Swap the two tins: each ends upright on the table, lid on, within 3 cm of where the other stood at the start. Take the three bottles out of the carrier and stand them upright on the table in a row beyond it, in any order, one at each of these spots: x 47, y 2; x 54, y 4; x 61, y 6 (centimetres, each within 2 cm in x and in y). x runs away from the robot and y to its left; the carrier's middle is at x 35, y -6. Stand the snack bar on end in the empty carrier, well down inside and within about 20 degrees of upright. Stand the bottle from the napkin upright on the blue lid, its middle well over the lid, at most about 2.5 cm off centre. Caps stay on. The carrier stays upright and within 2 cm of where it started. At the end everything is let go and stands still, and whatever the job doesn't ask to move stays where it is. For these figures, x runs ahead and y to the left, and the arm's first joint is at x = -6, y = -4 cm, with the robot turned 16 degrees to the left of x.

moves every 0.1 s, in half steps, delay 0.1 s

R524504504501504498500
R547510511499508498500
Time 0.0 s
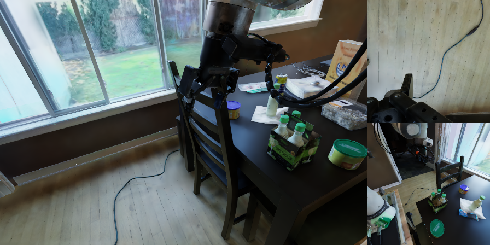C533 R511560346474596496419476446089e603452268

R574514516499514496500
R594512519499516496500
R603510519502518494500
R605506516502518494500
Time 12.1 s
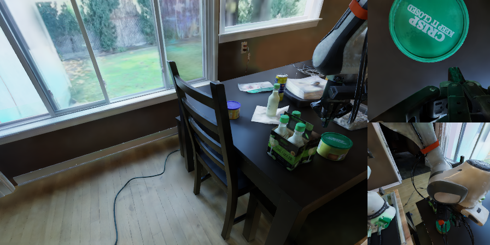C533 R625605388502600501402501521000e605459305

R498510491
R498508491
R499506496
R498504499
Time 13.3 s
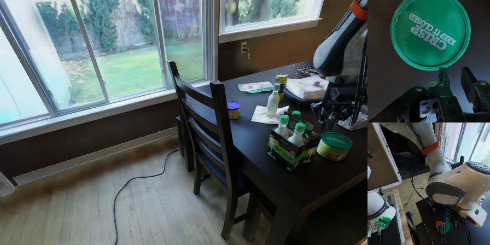C533 R626606385501600500402501521030e606459305

R526496488502500501540
R521494491502500501540
R521492491502502501540
R519492491502502501533
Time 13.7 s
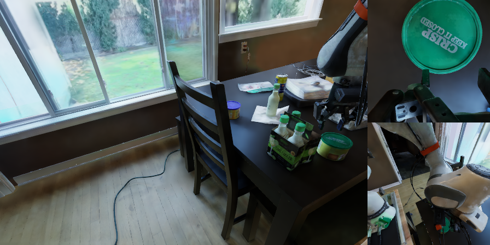C533 R628607384501600500402501522060e606459305

R517490492502500501524
R514490493502500501515
R510490494502500501507
R507490496
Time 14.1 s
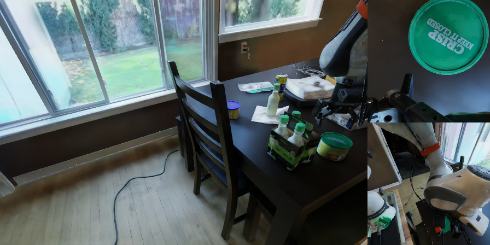C533 R630607383501600500403501523089e607459304

R505490495
R505490495
R505492497
R505494497
R502496499
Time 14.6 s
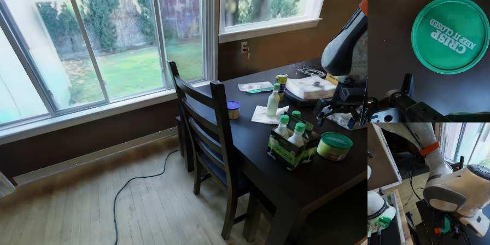C533 R631606383501600500403500523089e607458304

hold
hold
hold
hold
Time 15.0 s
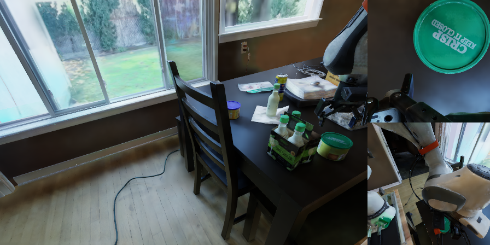C533 R631605383500600501403500523089e607458303

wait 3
R502520501
R501538498
R501556498
R499570498
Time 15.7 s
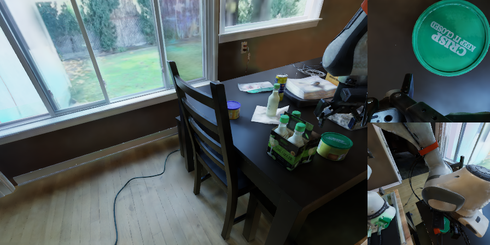C533 R630608382501600500402501522089e607459305

R496564482
R494552469
R492536461
R491522456
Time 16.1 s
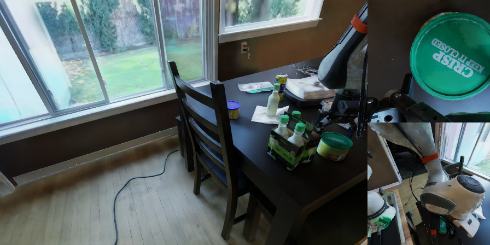C533 R629615378501600499402501522089e607461309

R491512464
R493506473
R493498486
R495494495
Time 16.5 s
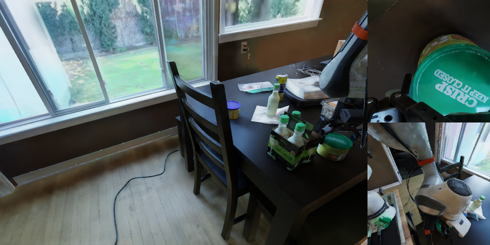C533 R629618373502600499402502522089e607461309

R496494499503502503482
R496494501503502503482
R498496501503502503485
R498496501504500501488
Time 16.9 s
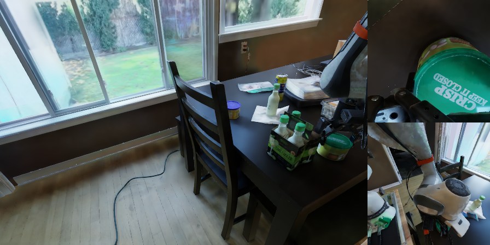C533 R628618372501600499402501522082e607460308

R498496501502500501488
R498496501502500501488
R499496504
R499496504
